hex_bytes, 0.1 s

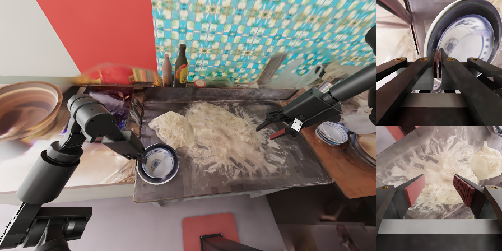R 359 441 291, -21 97 10, -89 -23 40, 59. L -138 615 219, 23 97 -1, 97 -23 1, 2. Camera 691, 8 82 57, 99 -10 0

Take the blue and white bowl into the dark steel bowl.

8008008008008008004B7800800800800800800DC2
